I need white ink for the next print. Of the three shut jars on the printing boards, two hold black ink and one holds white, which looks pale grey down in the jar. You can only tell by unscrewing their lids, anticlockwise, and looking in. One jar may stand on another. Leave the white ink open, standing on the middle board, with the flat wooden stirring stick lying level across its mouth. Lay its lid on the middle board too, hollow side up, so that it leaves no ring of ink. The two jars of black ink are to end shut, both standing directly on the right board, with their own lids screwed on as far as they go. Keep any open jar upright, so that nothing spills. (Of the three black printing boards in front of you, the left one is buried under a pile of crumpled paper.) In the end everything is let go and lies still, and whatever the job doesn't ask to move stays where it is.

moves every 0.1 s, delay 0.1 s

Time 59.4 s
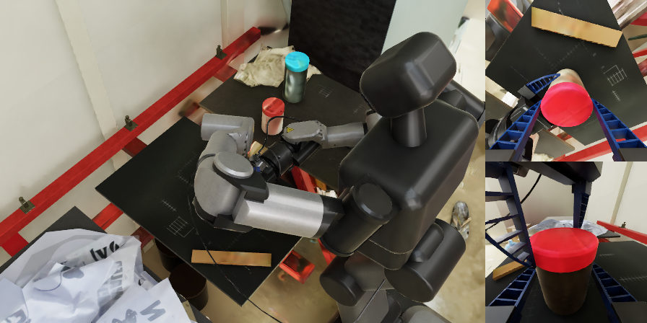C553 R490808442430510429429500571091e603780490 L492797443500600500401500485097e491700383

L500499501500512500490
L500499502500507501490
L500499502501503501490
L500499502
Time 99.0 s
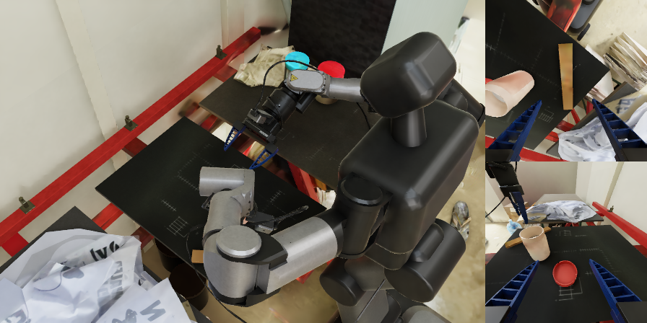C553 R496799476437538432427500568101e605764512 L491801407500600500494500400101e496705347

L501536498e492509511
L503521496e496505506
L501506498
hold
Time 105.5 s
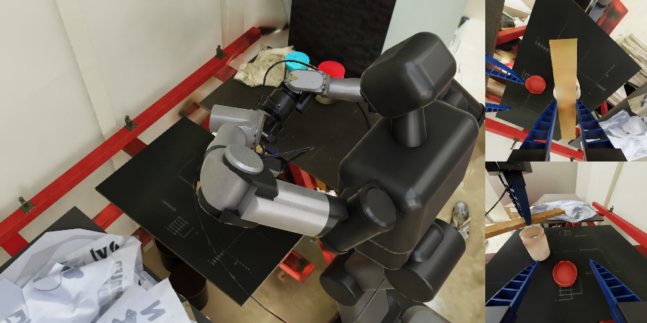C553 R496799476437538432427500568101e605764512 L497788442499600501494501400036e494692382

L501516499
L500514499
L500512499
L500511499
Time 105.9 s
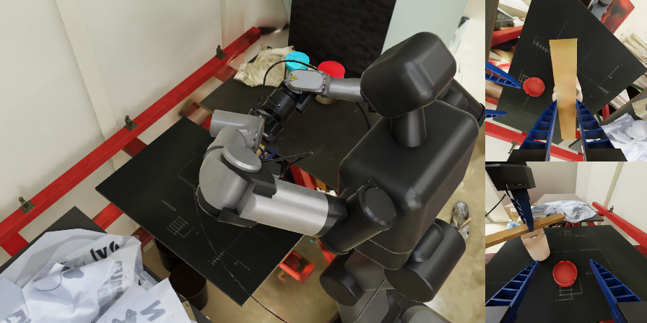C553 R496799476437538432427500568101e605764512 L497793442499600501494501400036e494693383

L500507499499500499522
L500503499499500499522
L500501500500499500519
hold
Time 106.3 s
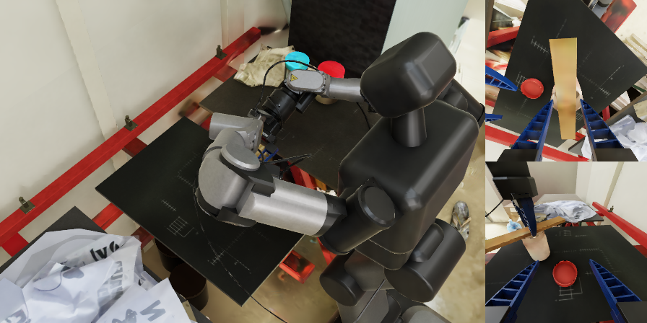C553 R496799476437538432427500568101e605764512 L497795442500600500495500400054e493694384

hold
hold
hold
L500491500
L500481500
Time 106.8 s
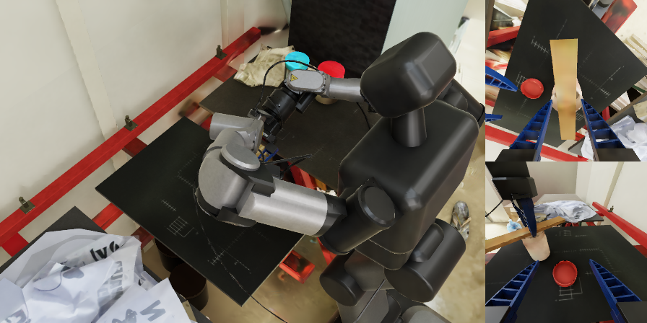C553 R496799476437538432427500568101e605764512 L497795441500600500495500400056e493694384

L500465502500500500540
L499455502500500500540
L498448504502500501532
L499447503502500501513
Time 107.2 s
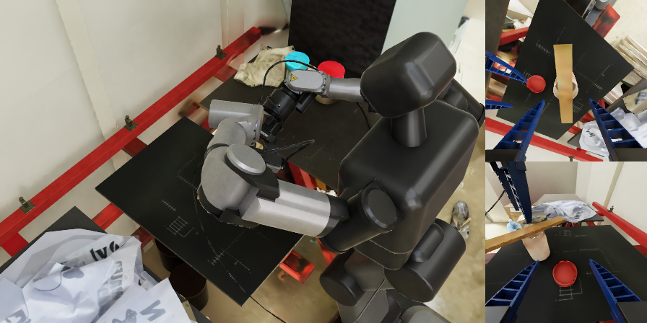C553 R496799476437538432427500568101e605764512 L497779441500600499495499400097e496689380

L500467503501500501505
L499488503
hold
hold
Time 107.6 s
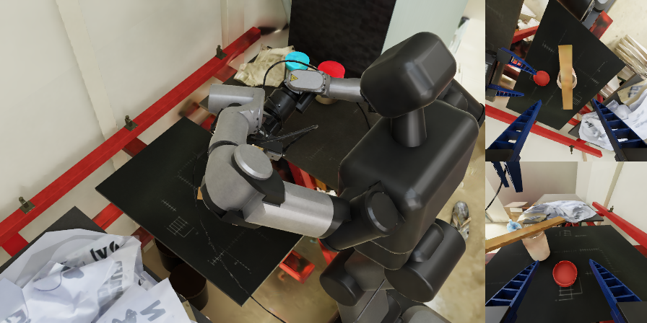C553 R496799476437538432427500568101e605764512 L497771442500600500494500400101e497686378

hold
hold
hold
hold
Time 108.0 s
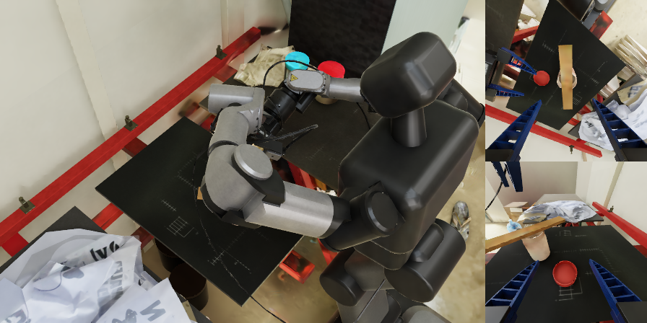C553 R496799476437538432427500568101e605764512 L497771442500600500494500400101e497686378

hold
hold
hold
hold
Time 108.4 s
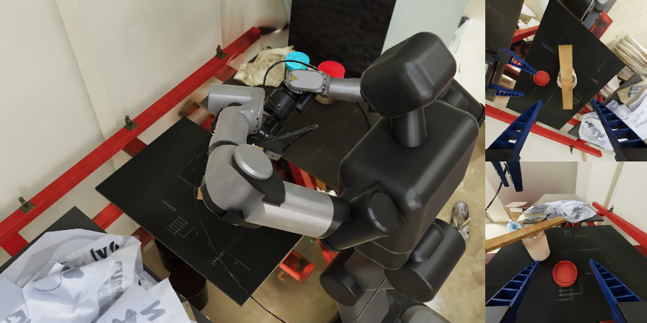C553 R496799476437538432427500568101e605764512 L497771442500600500494500400101e497686378

hold
hold
hold
hold
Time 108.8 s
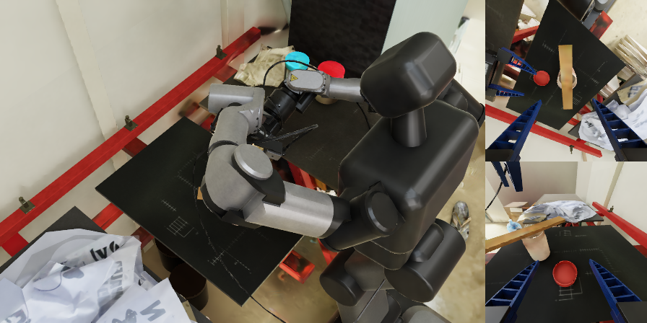C553 R496799476437538432427500568101e605764512 L497771442500600500494500400101e497686378

done
